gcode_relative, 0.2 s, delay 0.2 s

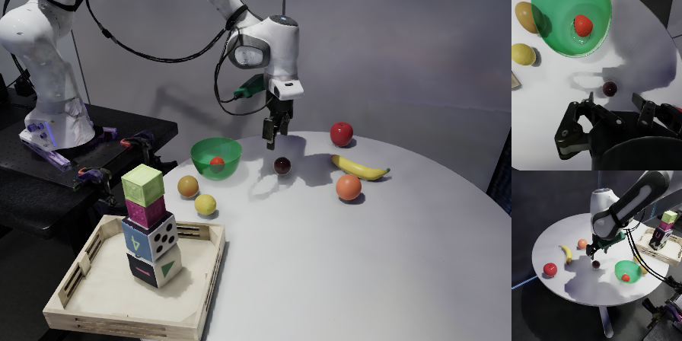R 606 176 109, -2 1 -100, 7 100 0, 88. Camera 954 -795 721, -32 76 -57, 92 39 0

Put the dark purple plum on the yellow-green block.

G91 G1 X-0.2 Y-0.1 Z1.0 A0.0 B0.0 C0.0 S87.8
